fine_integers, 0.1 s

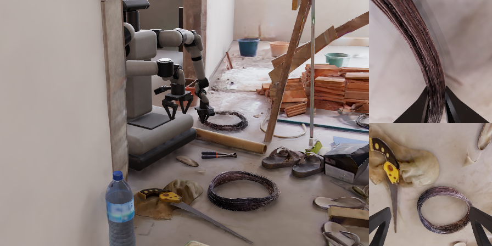R 356 -175 332, -1 1 -100, 0 100 1, 89. L 62 536 27, -4 1 -100, -55 -83 1, 17. Camera 1239 -1474 866, -52 79 -34, 84 55 0
35638,-17492,33184,-73,-31340,-198,8924,6152,53620,2745,30054,-9016,-617,1736

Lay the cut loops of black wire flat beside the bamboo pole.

35640,-17293,33382,-73,-31340,-198,8924,4645,54965,2477,30289,-8944,-1235,0
